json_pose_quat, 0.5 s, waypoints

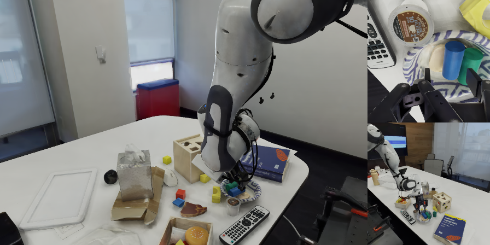R 491 -156 67, -13 -36 -92, 94 -34 0, 51. Camera 154 534 599, 60 -71 -36, -77 -64 -2
{"arm": {"position": [0.491, -0.156, 0.067], "rotation": [0.112, 0.803, 0.563, -0.159], "gripper": 0.051}}

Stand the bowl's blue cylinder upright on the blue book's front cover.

{"arm": {"position": [0.488, -0.156, 0.051], "rotation": [0.110, 0.800, 0.569, -0.156], "gripper": 0.052}}
